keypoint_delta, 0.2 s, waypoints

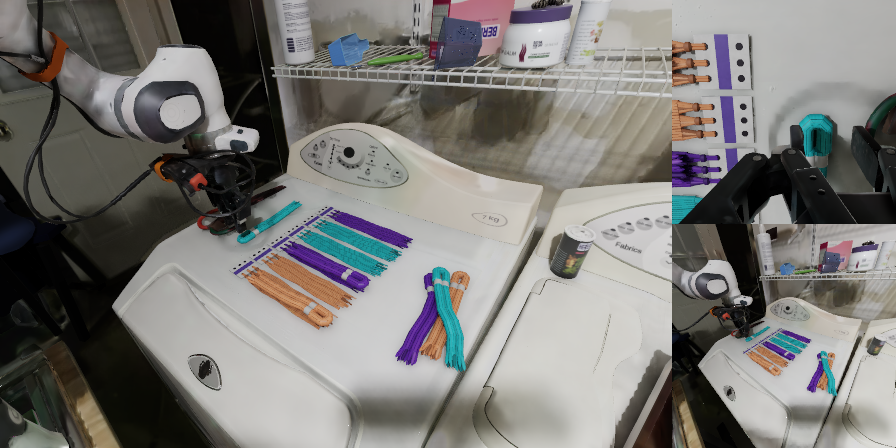R -253 394 598, -1 100 0, -76 0 66, 42. Camera 446, -5 57 82, 100 8 0

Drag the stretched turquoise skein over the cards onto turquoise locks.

R509520505505500497499500503
